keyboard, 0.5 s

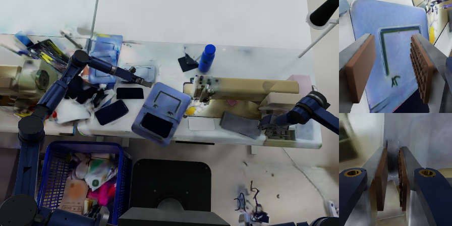R 434 1097 228, 1 100 9, -95 -2 32, 8. L -106 1101 442, 80 59 -14, 50 -76 -41, 29. Camera 1174, 0 97 26, 100 0 0

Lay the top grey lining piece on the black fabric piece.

R> a5 r24 s2 j2 x5
